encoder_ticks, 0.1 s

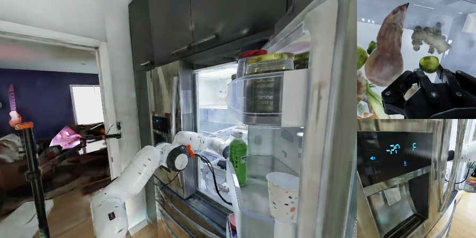R joints -2 46 -3 -64 12 111 -20, 764 -13 60, 2 15 -99, -20 97 15, 35. Camera -75 -583 661, 59 79 -15, 80 -60 -4
2027,2575,2013,1323,2186,3306,1817,35

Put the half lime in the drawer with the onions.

2027,2575,2013,1323,2186,3306,1817,49
